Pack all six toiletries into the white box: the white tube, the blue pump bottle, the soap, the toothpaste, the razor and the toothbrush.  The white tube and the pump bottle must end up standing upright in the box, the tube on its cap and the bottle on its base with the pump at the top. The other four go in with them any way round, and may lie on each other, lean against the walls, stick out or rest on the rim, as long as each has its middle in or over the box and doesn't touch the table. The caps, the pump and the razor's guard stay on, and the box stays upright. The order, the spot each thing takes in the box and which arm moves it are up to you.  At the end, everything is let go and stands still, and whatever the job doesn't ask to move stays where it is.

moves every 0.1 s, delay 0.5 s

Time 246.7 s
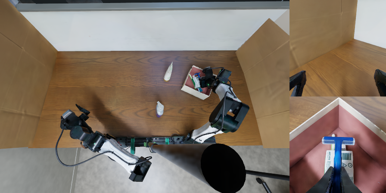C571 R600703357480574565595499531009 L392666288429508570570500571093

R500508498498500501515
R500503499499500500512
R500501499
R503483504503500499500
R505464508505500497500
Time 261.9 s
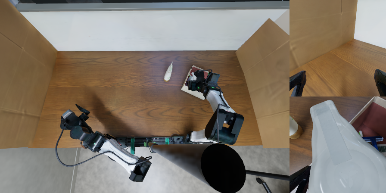C571 R582699349482575564597504523067 L392666288429508570570500571093

R505472490504501498500
R507463482505501498500
R510456478505500497500
R512456475505500498500
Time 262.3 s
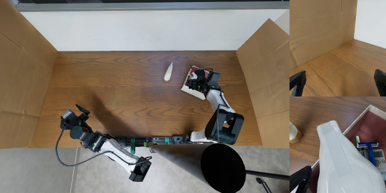C571 R583697351483573567597502523067 L392666288429508570570500571093

R507455477506500498500
R500453479507499497500
R478458484506504499500
R460464487505510500500
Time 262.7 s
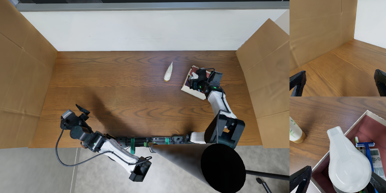C571 R583689347484572568598501521067 L392666288429508570570500571093

R441468495503517502500
R438472501502525504500
R442481508500532504500
R448485513501537503500
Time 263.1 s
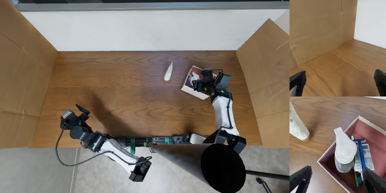C571 R583676340486569571598498520067 L392666288429508570570500571093

R456497521500539501495
R463505526501539499495
R484510528504534498500
R502512526506527498500
